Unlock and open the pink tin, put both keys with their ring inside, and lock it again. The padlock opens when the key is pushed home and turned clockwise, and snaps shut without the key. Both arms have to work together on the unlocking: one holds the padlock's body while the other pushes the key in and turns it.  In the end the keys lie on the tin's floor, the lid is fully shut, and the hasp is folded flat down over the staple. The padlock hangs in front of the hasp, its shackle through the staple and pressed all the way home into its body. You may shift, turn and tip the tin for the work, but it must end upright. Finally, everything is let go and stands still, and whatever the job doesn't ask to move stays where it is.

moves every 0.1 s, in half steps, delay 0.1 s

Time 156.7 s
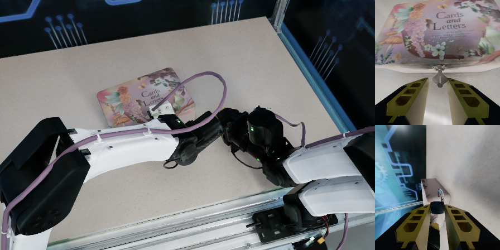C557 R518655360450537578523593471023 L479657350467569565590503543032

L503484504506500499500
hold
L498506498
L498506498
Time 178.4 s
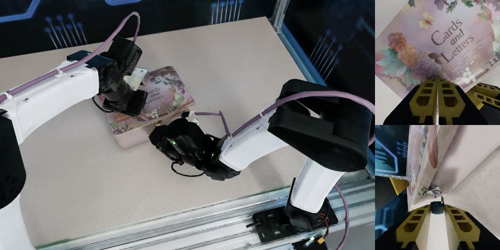C557 R475662349438553558558581489023 L461652364511595530595499469000

R506508497511468458490 L495508493
R506506499513468457490 L495510493
R506506499515470457490 L493508493
R506506501517472457490 L493508493
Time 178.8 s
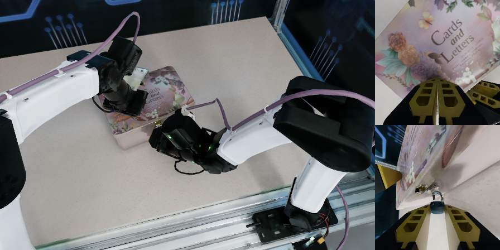C557 R475664349442561554573568502023 L461652364511595530595499469000

R509504503519474458490 L493510493
R509504505521476458490 L495510493
R509504507523476456490 L495508493
R510504510525480457490 L495510493
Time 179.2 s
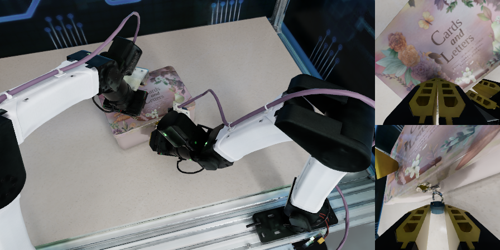C557 R476666349447567552584552519023 L461652364511595530595499469000

R510504512529482457490 L493508493
R509504515533486458490 L495508493
R507506517535486457490 L495510493
R507506519538488459490 L495508493
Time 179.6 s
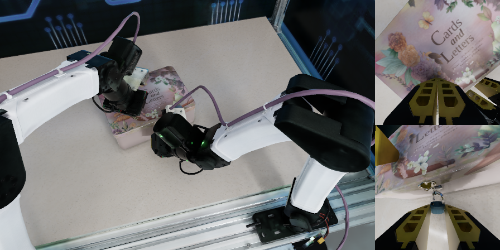C557 R478667350453568556588536531023 L461652364511595530595499469000

R508504521540490461490 L493508493
R506504521541492465490 L495508493
R504502522543492466490 L495510493
R503500520532494474490 L495510493
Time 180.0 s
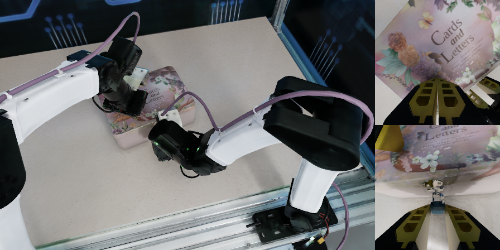C557 R478668351460565565590515541023 L461652364511595530595499469000

R505498515522498484490 L493508493
R502496512512500490490 L493508493
R502496510509502494490 L493508493
R501496508508502497490 L495508493
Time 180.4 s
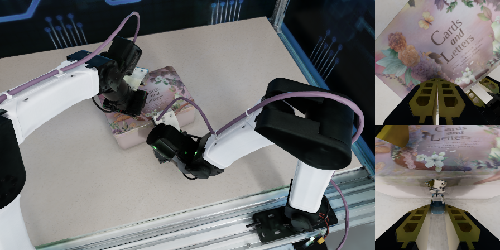C557 R479668352462562569589504545023 L461652364511595530595499469000

R499496508508502497490 L495510493
R499496508508502499490 L495510493
R499496506 L493508493
R499496506 L493508493
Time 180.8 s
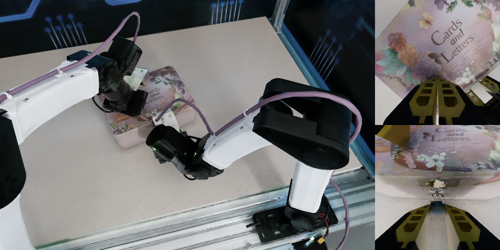C557 R479668353464561570589501545023 L461652364511595530595499469000

R499496504 L493508493
R498494502 L495508493
R498496502 L495508493
R498496502 L495508493
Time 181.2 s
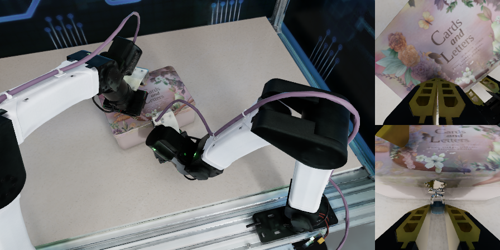C557 R479668353464561571590501545023 L461652364511595530595499469000

R498496502 L495508493
R498496500 L495508493
R498496500 L495510493
R498496500 L493510493
L493508493
L493508493
L495508493
L495508493
L495510493
L493508493
R498494502498498502490 L493508493
R496490503498496502490 L495508493
R494486501497492505490 L495508493
R492484501497488505490 L495508493
R492484501497490505490 L493510493
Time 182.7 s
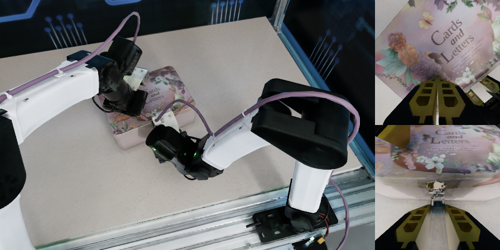C557 R479668353463560571589501545023 L461652364511595530595499469000

R492482501497492505490 L493508493
R492482501499494506490 L495508493
R492482501499494506490 L495508493
R492482501499494506490 L495510493
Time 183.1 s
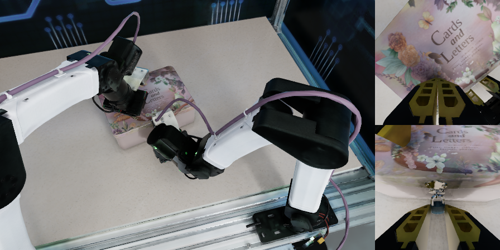C557 R479668353462561570588501547023 L461652364511595530595499469000

R492482501497494507490 L493510493
R494484501499496506490 L493508493
R494484501 L495508493
R494486503 L495508493
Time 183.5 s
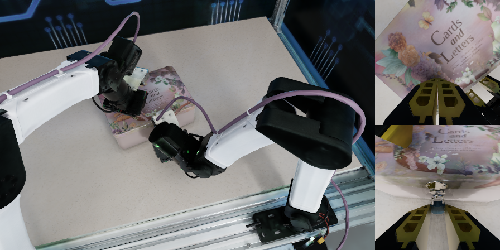C557 R479668353460562568587503549023 L461652364511595530595499469000

R494488503 L495508493
R494490503 L493508493
R494490503 L495510493
R494492503 L495508493
